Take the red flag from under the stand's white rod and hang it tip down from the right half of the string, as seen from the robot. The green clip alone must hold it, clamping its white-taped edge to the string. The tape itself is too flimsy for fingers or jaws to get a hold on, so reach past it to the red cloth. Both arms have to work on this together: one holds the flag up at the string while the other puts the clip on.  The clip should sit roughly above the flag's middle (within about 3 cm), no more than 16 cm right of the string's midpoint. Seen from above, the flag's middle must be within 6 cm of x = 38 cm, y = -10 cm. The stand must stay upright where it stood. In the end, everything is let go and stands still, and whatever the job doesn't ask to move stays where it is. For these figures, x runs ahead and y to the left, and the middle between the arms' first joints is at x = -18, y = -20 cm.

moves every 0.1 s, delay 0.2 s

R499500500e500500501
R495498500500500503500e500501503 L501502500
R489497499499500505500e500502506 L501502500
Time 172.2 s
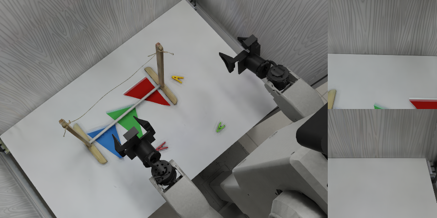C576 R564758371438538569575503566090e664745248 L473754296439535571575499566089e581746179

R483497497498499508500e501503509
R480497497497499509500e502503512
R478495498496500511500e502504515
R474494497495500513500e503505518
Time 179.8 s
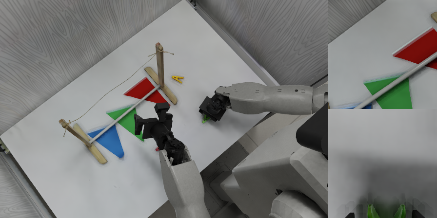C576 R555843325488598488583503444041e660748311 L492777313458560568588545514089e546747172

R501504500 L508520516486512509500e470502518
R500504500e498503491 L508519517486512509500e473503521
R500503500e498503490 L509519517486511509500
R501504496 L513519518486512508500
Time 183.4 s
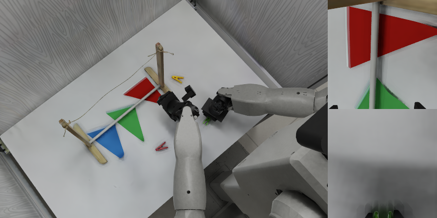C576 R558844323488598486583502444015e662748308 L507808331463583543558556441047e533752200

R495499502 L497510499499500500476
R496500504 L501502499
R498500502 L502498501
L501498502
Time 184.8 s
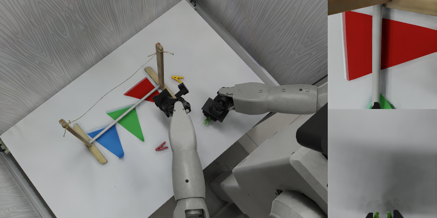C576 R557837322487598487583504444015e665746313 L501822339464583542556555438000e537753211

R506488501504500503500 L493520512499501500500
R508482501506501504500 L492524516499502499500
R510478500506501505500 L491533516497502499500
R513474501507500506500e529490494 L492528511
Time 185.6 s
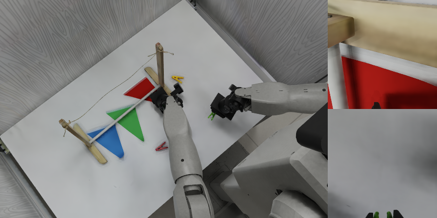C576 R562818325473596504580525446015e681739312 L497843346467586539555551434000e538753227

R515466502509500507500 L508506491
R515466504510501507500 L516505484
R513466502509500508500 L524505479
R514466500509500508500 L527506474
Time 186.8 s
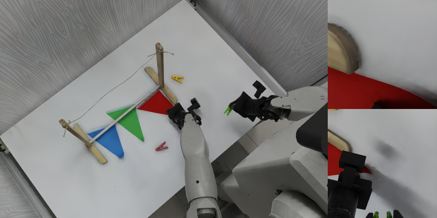C576 R572794325455586524574551456015e703724313 L517844326468586540555552435000e548754205

L518505461
L509492477
L500480493
L489480512494500495500
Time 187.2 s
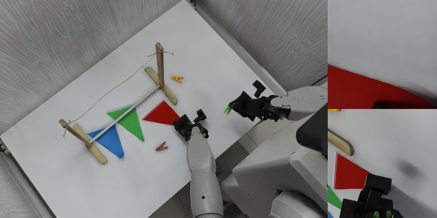C576 R572794325455585525573552456015e703725313 L524844313468586539556551434000e549754196

L478482526491500493500e481504532
L471486535488500491500e476504548
Re500502495 L470489539488500491500
Re500502495 L484494527493500494500
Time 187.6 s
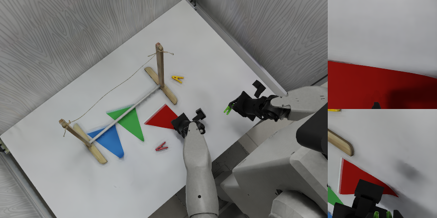C576 R572794325455585525573552456015e703725313 L520839316477593528559536428000e545753198

L486496523494500495500
R501501496 L489500517491500493500
R501501497 L489502516490500492500
L488496518497500497500
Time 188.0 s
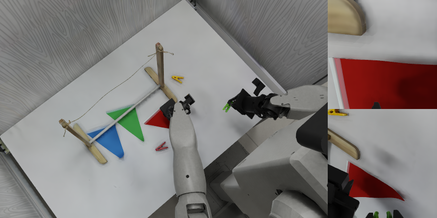C576 R571793327454585527572553456015e703725313 L513837325486598516563521425000e537754214

L490494517498500498500
L494499510495500496500
L495502506494500496500
L494500509497500497500
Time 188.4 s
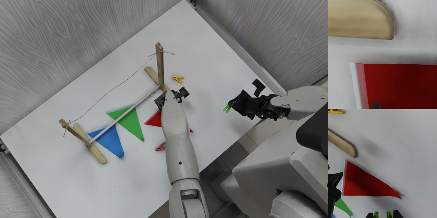C576 R571793326454585526573553456015e703725312 L509837331494600507564510424000e533752224

L494497510498500498500
L496498509497500497500
L496500507497500497500
L495500508497500498500
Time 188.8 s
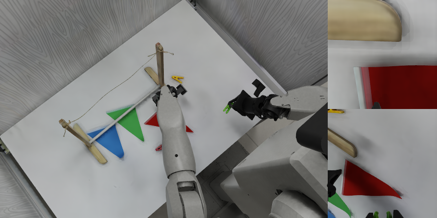C576 R571793326454585526573553456015e703725312 L507836333497600503564504423000e531751230

L496499505
L498499503
hold
hold
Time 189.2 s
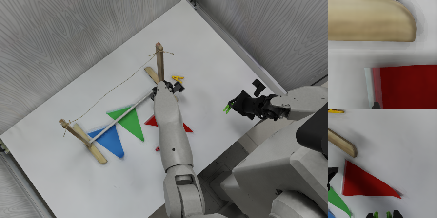C576 R571793326454585526573553456015e703725312 L505836335499600500564501423000e529750234

hold
R498499502e499501500
R491494507504498503500e497502501
R480486515509496507500e494504502
R469478523513494511500e491507503
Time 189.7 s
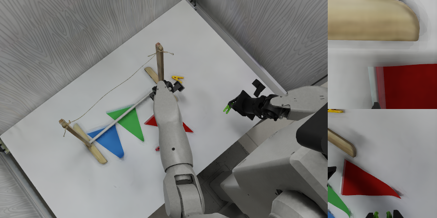C576 R571793326454585526573553457015e702725312 L505836335499600500564501423000e529750234

R459469528516493514500e487509504
R452459531520491517500e484511505
R447449530523488518500e481512506
R444440527526486520500e478513507
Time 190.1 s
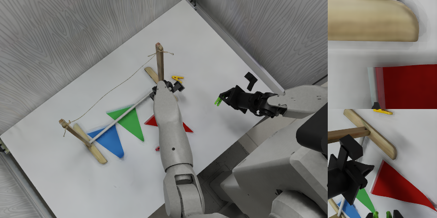C576 R556782335435567537564574480015e698728313 L505836335499600500564501423000e529750234

R442432522528484521500e476514508
R443428513529482521500e473514509
R446425504531480520500e471514510
R450425493532478519500e468514511
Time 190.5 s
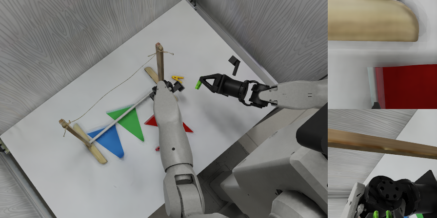C576 R534756343412529537540588525015e690733315 L505836335499600500564501423000e529750234

R454428484532477518500e466513512
R459435476532476515500e464512513
R465445471533475512500e462511514
R470454469533475509500e461509515
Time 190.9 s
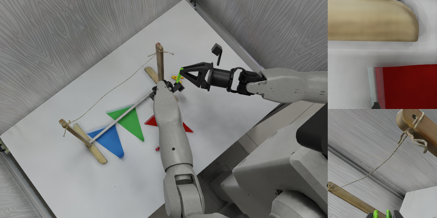C576 R516729335401494509502571570015e678738319 L505836335499600500564501423000e529750234

R475466470531476505500e460508515
R479475471530476502500e459506515
R482484476529478499500e459504515
R485492483527481496500e460502516
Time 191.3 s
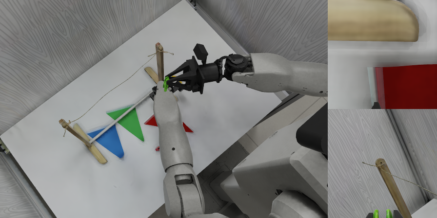C576 R507716320406491467466533588015e666741323 L505836335499600500564501423000e529750234

R500500500500500500500
R500500500500500500500
R499498504498503501500
hold
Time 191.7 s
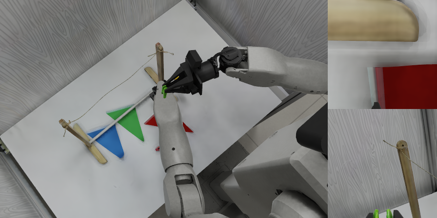C576 R506716320408496462462525589015e661743324 L505836335499600500564501423000e529750234

hold
Re503496508
Re502496508
hold
R500497503
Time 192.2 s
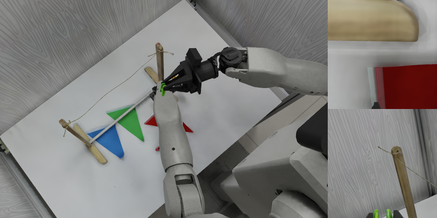C576 R506718317408497461461527588015e661743323 L505836335499600500564501423000e529750234

R500498501
hold
hold
hold
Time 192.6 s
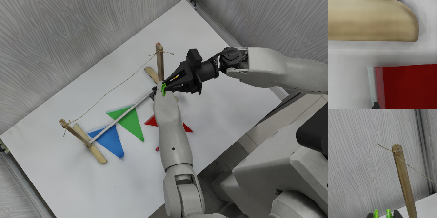C576 R506717319408496461462526589015e661742324 L505836335499600500564501423000e529750234

hold
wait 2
Re496506488
Re492512475
Re488516466
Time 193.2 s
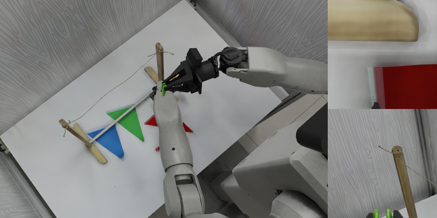C576 R506717319408496461462525589015e661743323 L505836335499600500564501423000e529750234

R499503494e487517462
R500504496e486516461
R501501503
R501500505
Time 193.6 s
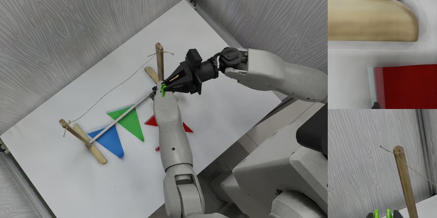C576 R506717318408496460461525588015e658747315 L505836335499600500564501423000e529750234

R501501502
R501502502
hold
hold
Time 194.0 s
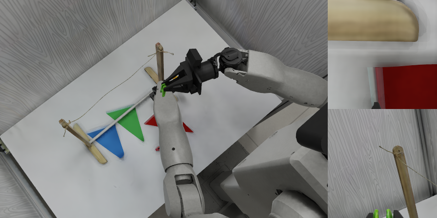C576 R506716319408496461461525589015e656749310 L505836335499600500564501423000e529750234

hold
hold
hold
hold
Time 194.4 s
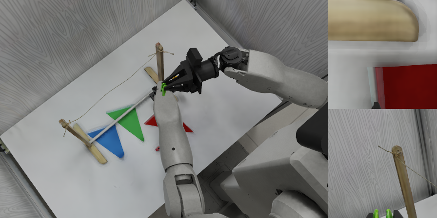C576 R506716319408496461462525589015e656749309 L505836335499600500564501423000e529750234

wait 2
R499499499502499500500e498500502
R497499497505496499500e493500504
R495498495509493499500e485501506
R492497495513491498500e478501509
R490495497516490496500e471500512
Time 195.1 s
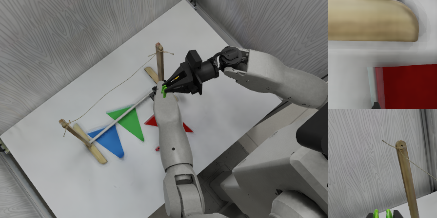C576 R506718317410500457458522588015e654749309 L505836335499600500564501423000e529750234

R489496499517490494500e466500514
R489496502518490493500e463498515
R489496506517490491500e460497516
R490495510516492489500e458495516
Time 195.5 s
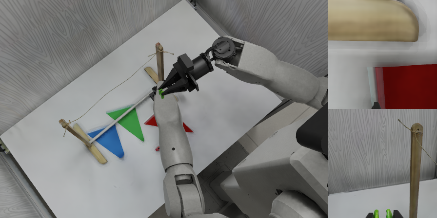C576 R504719315418518446446506584015e644749313 L505836335499600500564501423000e529750234

R490491514515494488500e458493516
R491488513512496489500e460492516
R491486514510498490500e464491514
R493486513508499491500e468491512
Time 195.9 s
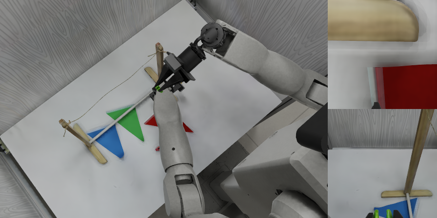C576 R501718319432546444436499577015e628747319 L505836335499600500564501423000e529750234

R494487511505500492500e473491511
R494488508503501495500e479493508
R496492506502501497500e487495505
R498496503e494497503
